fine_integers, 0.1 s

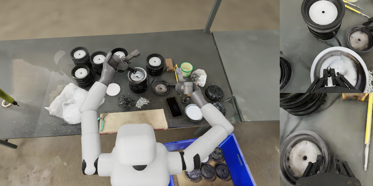R 606 -256 29, 57 32 -76, 19 -95 -25, 29. L 658 6 184, 33 -51 -80, -81 -58 3, 8. Camera -116 -9 1202, 49 -1 -87, -4 -100 -2
60604,-25591,2927,-26895,-1458,-8926,2870,65752,604,18379,24146,-12311,7924,815

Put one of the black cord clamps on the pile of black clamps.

60863,-24667,7816,-26847,-1569,-9017,2998,62448,2627,21207,24506,-11750,8370,0
